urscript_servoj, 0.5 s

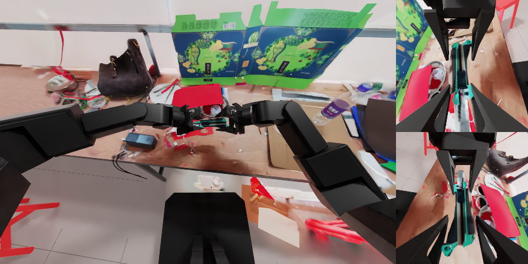R joints -22 24 25 -97 -20 64 37, 499 -46 150, 22 77 -60, 94 -1 34, 53. L joints 52 -40 -82 100 31 -23 -16, 499 25 145, 21 -78 -58, -94 0 -34, 35. Torso joints 38. Base. Camera 216 28 566, 50 2 -86, 0 -100 -2
servoj([-0.3873, 0.4155, 0.4368, -1.6947, -0.3507, 1.1148, 0.6512]) # right
rq_move(120) # right
servoj([0.9097, -0.6993, -1.4315, 1.7378, 0.5439, -0.3955, -0.2801]) # left
rq_move(167) # left
set_torso([0.038])
set_base([0.000, 0.000, 0.0000])

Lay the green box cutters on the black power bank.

servoj([-0.3873, 0.4155, 0.4437, -1.7023, -0.3507, 1.1184, 0.6556]) # right
rq_move(41) # right
servoj([0.9097, -0.6993, -1.4311, 1.7255, 0.5420, -0.3900, -0.2842]) # left
rq_move(255) # left
set_base([0.000, 0.000, 0.0004])
